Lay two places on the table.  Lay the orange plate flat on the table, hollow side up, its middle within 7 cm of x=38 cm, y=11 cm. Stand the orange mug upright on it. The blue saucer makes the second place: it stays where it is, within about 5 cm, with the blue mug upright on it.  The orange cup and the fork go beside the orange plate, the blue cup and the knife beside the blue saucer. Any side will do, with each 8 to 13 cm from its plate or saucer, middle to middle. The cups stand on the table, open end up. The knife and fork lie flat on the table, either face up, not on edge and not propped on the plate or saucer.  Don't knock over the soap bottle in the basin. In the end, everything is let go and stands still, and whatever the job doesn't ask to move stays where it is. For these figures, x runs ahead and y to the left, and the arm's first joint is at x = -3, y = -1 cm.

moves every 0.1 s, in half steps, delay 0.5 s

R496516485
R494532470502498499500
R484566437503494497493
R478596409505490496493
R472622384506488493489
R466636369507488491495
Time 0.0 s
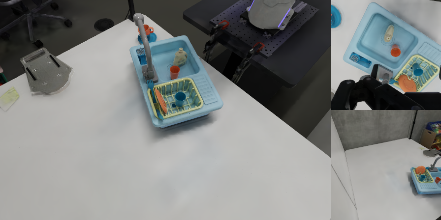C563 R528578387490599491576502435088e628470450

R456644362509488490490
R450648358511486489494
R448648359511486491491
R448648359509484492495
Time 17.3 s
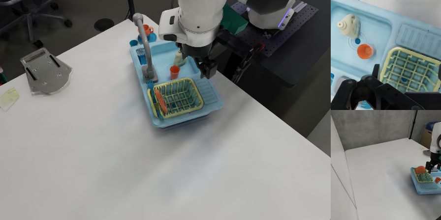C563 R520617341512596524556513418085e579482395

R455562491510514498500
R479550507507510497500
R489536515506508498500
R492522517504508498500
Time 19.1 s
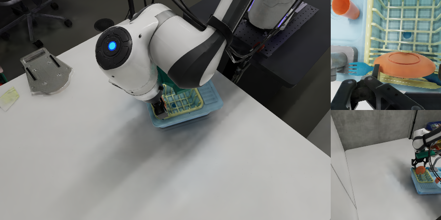C563 R496638328519594528537520409086e560511377

R503496503
R503496503
R503496503
R503496503
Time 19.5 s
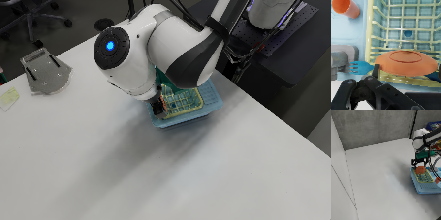C563 R495637328519594528536520409086e560512377

R503496503
R503496501500500500495
R503496501500500500495
hold
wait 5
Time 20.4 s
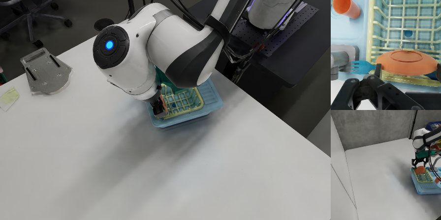C563 R495637328519594528536520409081e560512377

hold
hold
R503500501500500500508
R503500501500500500508
R503500501500500500506
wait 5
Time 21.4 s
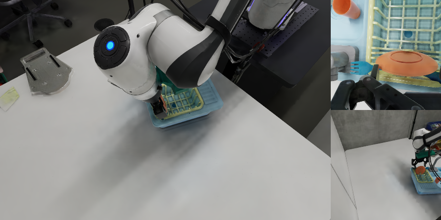C563 R496637328519594529537520409088e560511377

hold
hold
hold
hold
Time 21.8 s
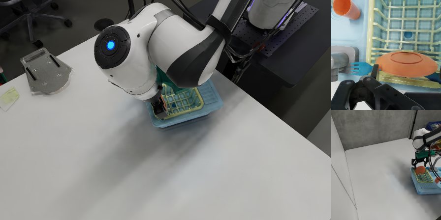C563 R496637328519594528536520409088e560511377

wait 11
R499508503
R502512504
R504516505
R504516505
R503514503
R503512501
R500510500
R500508500
R499504498
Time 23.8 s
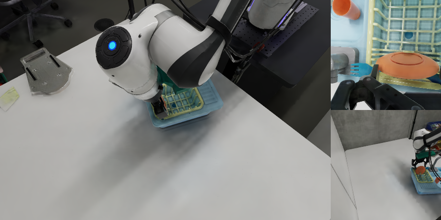C563 R497638329519594528536520409088e560511377

R499500498
R499500498500502500486
R497500499500502500486
R497502499500500500488
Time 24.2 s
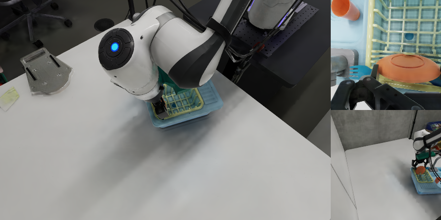C563 R497639329519594528536520409088e560511377

R497502499500500500488
R497502499500500500488
R497502499
R497502499
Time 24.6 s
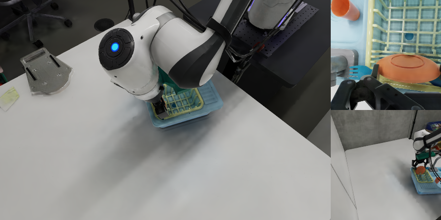C563 R497639329519594528536520409087e560511377

R497502499
R497502499
R499502498
R499502498
R497502499
R499502498
R497498499
R499496498
R499492498
R499488498
R499484498
R499480498
R500478500
R500474500
R500476500
R500476500
R503478501
R503480503
R503480503
R503482503
R503482503
R504486505
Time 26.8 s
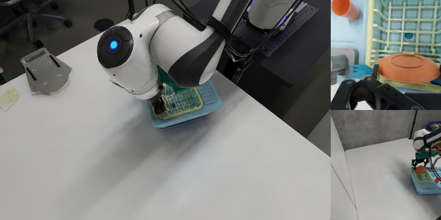C563 R496638329519594528536520409087e560511377

R504492505
R507498506
R507504506
R504506505
R503506503
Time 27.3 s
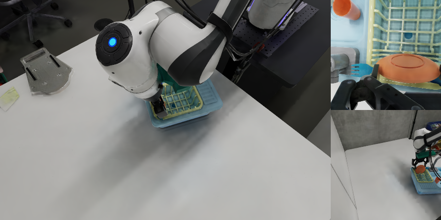C563 R496636328519594528536520409087e561510378

R503504503
R503504501
hold
hold
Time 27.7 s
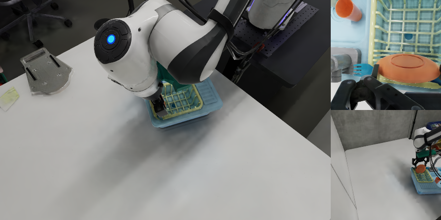C563 R496635329519594528536520409087e561509378

hold
hold
R499490498
R499478498
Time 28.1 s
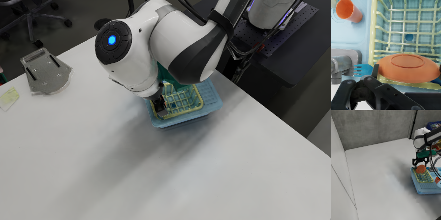C563 R497636329519594528536520409087e561509378

R499466498
R499456498
R500452500
R501450502
R503448503
R503446503
R523434508501504506490
R540424511501506513490
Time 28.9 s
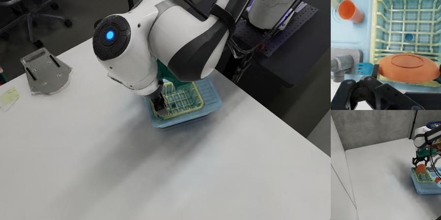C563 R496631329519594528536520409087e562507379

R571432518500514526490
R592442522501518537490
R624466530499526553490
R648484536497532564490
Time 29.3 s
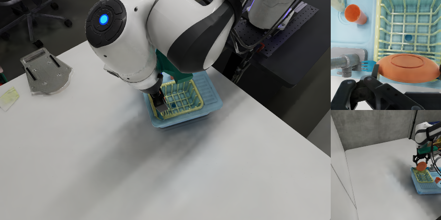C563 R496625328519594528536520409087e564503380

R660498543496536571490
R625500538494528553490
R615502535491528550490
R571498528489522535490
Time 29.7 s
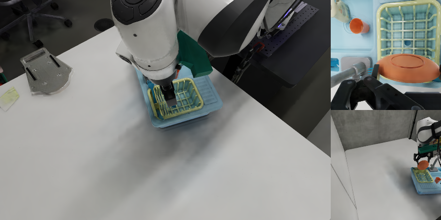C563 R508617329503595530521528406087e577490384

R574502525490524543490
R557500517493518534490
R578504514493524544490
R561502506493518534490
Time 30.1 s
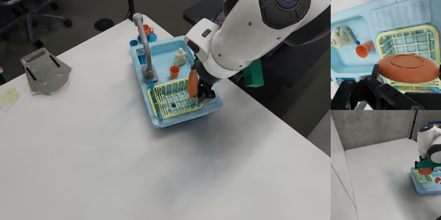C563 R527618333481593532501533406087e590481388

R582510513494524546490
R600512520496532556490
R618526526499538568490
R629540521499538574490
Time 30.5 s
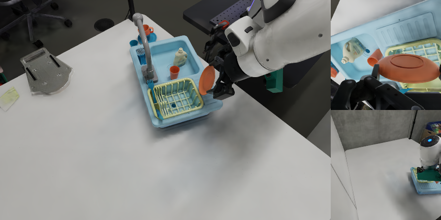C563 R538619337466587534484531406087e598478390

R606562513501534567490
R575580503500528561490
R539606494501524548490
R518628490501524537490
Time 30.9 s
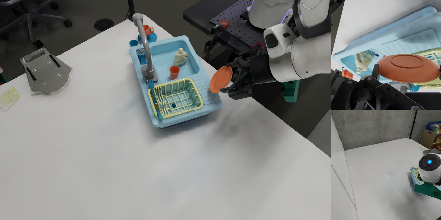C563 R555621341447575541460520411086e608480385

R506634489502520525490e572646395
R503630488503516518490e573644412
R501610482503508512490
R501594476498504505490
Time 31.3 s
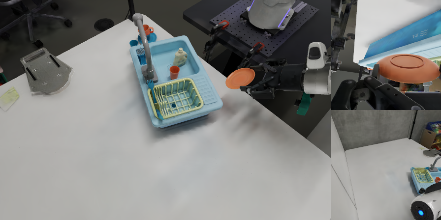C563 R568629344433558546447506416086e618489376

R501576478e555582472
R500560480e554566483
R498544481
R502538480
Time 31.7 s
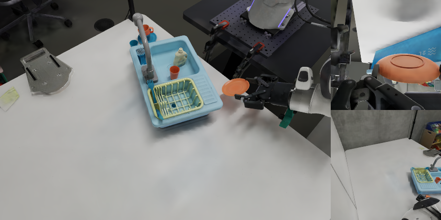C563 R569646345431549553440501420086e627504363

R503532481e545544498
R500530485501500493490e546542500
R499524483
R499520483
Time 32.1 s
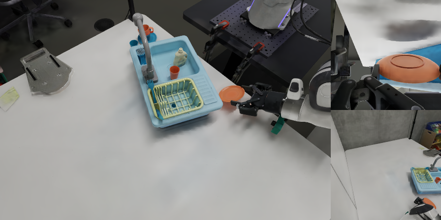C563 R568655344430548553439499421086e634514359

R502520484
R500518485
R500516485499500494490
R501516487499500494490
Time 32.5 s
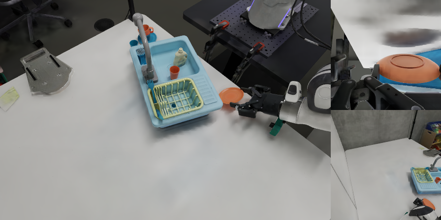C563 R569656344431548554438499421086e638518359

R500514489498500496514
R499510494
R501506497
hold
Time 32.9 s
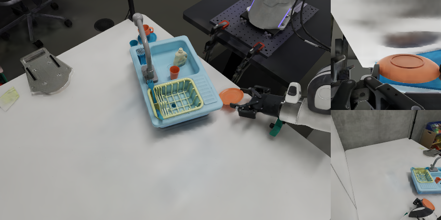C563 R569657344431549554438500421086e640519359

hold
hold
hold
hold
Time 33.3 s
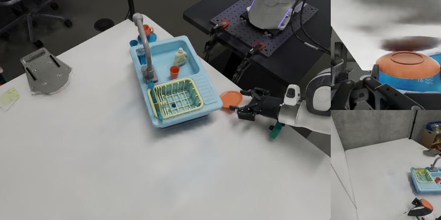C563 R569659342432550553439500421088e640520359

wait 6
R501478502
R501456502
R493414494498502496500
R489376489496506495500e505406548
R475344482492512492500e490382559
R470328480490516491500
R446344486486524487460
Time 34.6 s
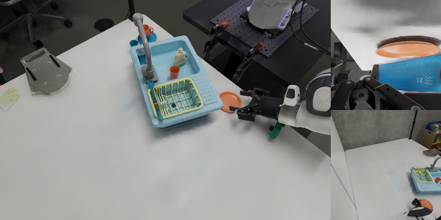C563 R568658342431550553439499421088e641519360

R423366494481528482460
R387404505478534479460
R362436513475538476461
R346470516472538475470
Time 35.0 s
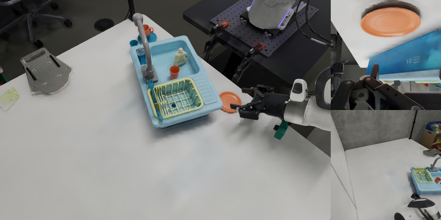C563 R563641336433553552436496423088e639509364

R339492510469536478480
R337506507470532480489
R341514505471532482500
R346518507473528483500
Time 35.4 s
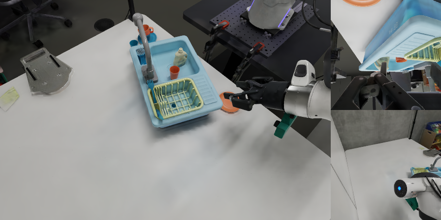C563 R544623334449566555423493436053e626497369

R349524508476526484500
R371528508481522486500
R391530505485518489500
R420530502491512493500
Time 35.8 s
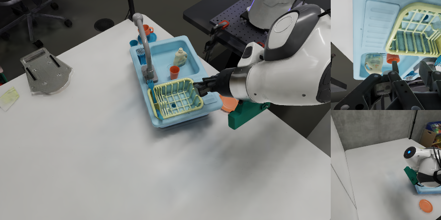C563 R519623337466579551412493453037e609495368

R441528499493508494500
R459526496494506496500
R468522496496504495500
R474518496
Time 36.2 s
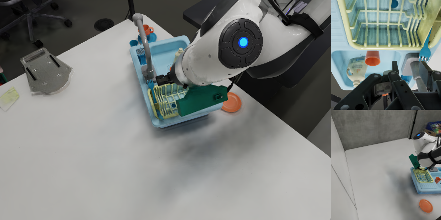C563 R498624341478586545407494465037e595498368

R479516496
R483514496497502497500
R488514497
R491512495
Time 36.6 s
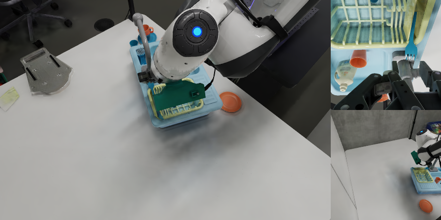C563 R492626342480588543405494468037e589500367

R495512493
R497512493
R497512493
R497512493
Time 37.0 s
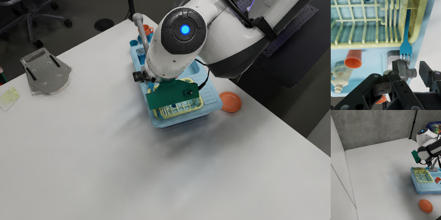C563 R489626343481589543405495469037e587501367

R496510495
R497508497
R499504498
hold
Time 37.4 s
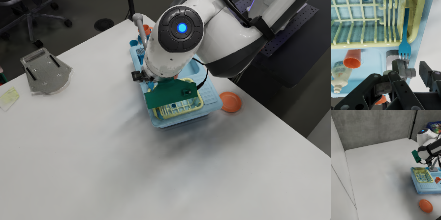C563 R489627343481589542405495469037e586502367

hold
hold
hold
hold
